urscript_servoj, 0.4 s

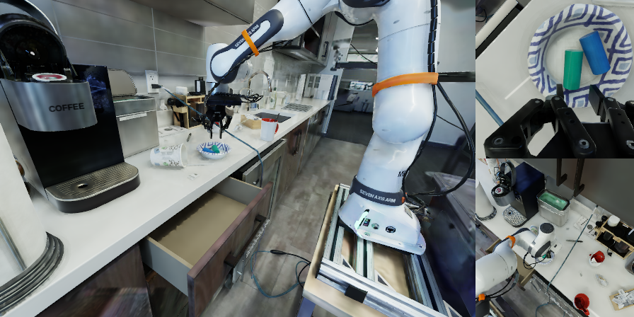R joints -11 15 13 -115 -5 130 45, 596 15 79, -2 0 -100, 66 75 -1, 38. Camera 103 649 334, 46 -79 -41, -84 -53 7
servoj([-0.1912, 0.2678, 0.2239, -2.0047, -0.0830, 2.2741, 0.7860])
rq_move(146)

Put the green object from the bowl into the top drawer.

servoj([-0.1683, 0.3541, 0.2007, -2.0499, -0.1163, 2.4153, 0.8264])
rq_move(145)
